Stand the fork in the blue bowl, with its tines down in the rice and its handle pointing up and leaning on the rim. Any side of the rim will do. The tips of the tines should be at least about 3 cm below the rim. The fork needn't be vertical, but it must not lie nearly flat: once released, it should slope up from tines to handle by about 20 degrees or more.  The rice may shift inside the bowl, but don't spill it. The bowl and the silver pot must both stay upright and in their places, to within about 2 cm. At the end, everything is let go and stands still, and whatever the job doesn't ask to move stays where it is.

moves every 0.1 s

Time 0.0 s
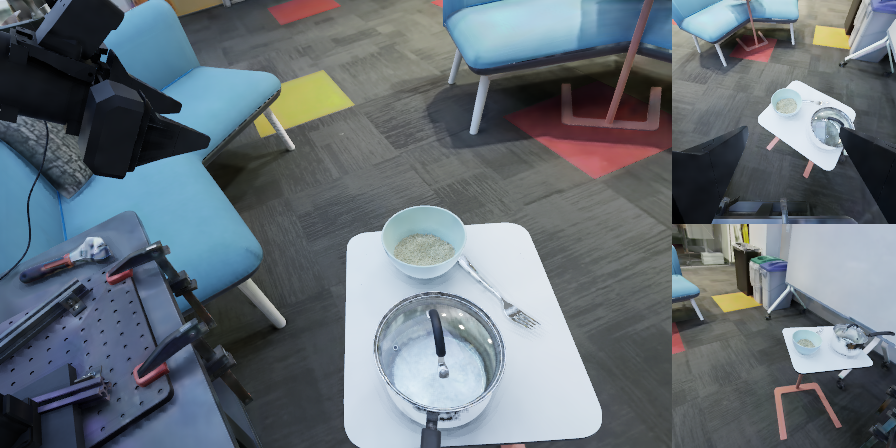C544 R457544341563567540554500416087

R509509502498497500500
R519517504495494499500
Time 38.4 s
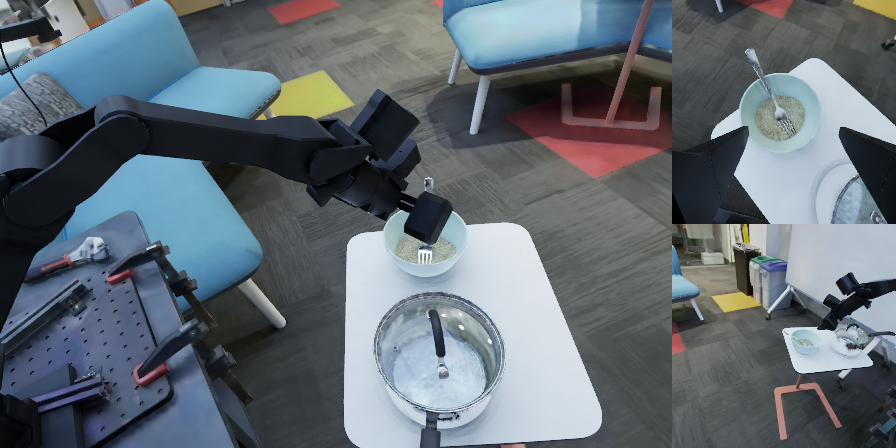C544 R511613368543582538571496429086

hold
hold
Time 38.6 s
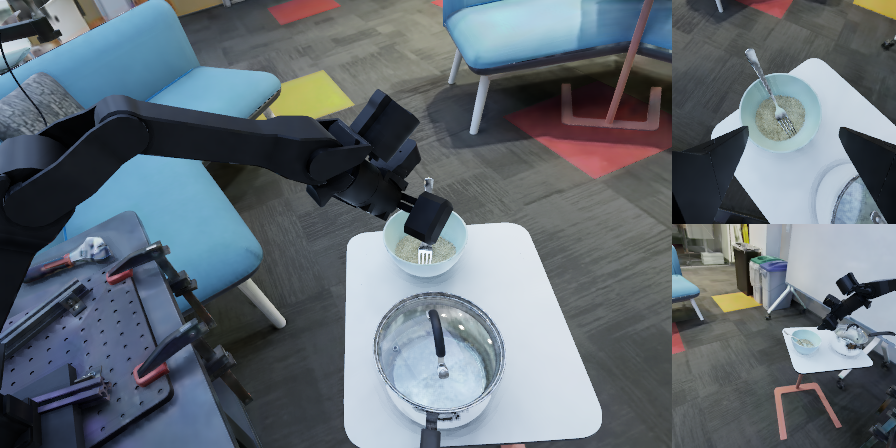C544 R511613368543582538571496429086

done
